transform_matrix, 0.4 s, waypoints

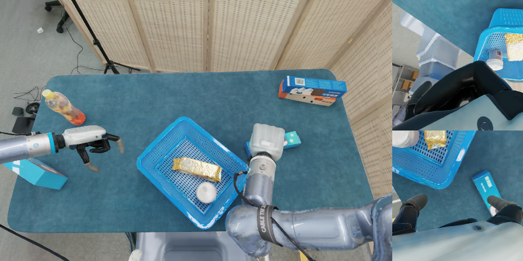R 430 -185 236, 1 1 -100, 97 -25 0, 83, tips 11 82 131, 3 150 142, -6 84 87, -22 83 79, -40 84 73. L 390 251 234, -58 -50 -64, 73 -67 -14, 75, tips -7 79 133, 3 146 139, 14 80 94, 26 83 71, 44 81 67. Camera 229 -31 846, 39 3 -92, 3 -100 -3
right matrix: 0.254 0.967 0.005 0.430 0.967 -0.254 0.005 -0.185 0.006 0.004 -1.000 0.236; gripper: 0.083; thumb: 0.011 0.082 0.131; index: 0.003 0.150 0.142; middle: -0.006 0.084 0.087; ring: -0.022 0.083 0.079; little: -0.040 0.084 0.073
left matrix: 0.358 0.732 -0.580 0.390 0.552 -0.667 -0.501 0.251 -0.753 -0.140 -0.642 0.234; gripper: 0.075; thumb: -0.007 0.079 0.133; index: 0.003 0.146 0.139; middle: 0.014 0.080 0.094; ring: 0.026 0.083 0.071; little: 0.044 0.081 0.067

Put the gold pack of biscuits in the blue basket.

right matrix: 0.253 0.967 0.004 0.431 0.967 -0.253 0.001 -0.199 0.002 0.003 -1.000 0.241; gripper: 0.090; thumb: 0.011 0.083 0.130; index: 0.003 0.149 0.142
left matrix: 0.358 0.732 -0.580 0.390 0.552 -0.666 -0.502 0.250 -0.754 -0.140 -0.642 0.234; gripper: 0.081; thumb: -0.007 0.080 0.132; index: 0.003 0.145 0.139
